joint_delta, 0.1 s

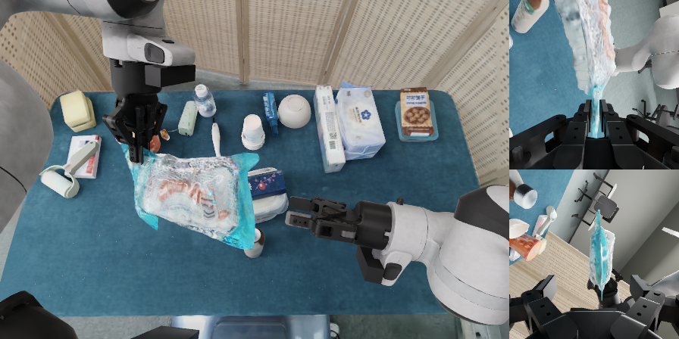R joints -5 -24 -4 -159 85 93 58, 363 -54 365, 12 99 -7, -52 13 84, 85. L joints -14 13 11 -87 -1 57 60, 432 219 394, -69 6 -72, -68 28 67, 10. Camera 234 -2 865, 37 3 -93, 10 -100 0

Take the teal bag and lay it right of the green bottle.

R499481502490501503515501 L499498500495501505502490
